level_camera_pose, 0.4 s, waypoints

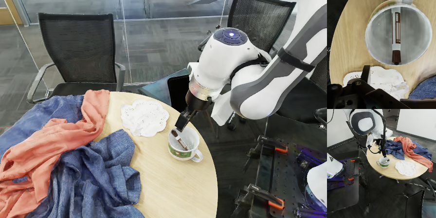R 86 540 478, -18 97 14, -59 0 -81, 88. Camera 723, 1 71 71, 100 -1 0
R521635369482597514441500419088

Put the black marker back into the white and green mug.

done
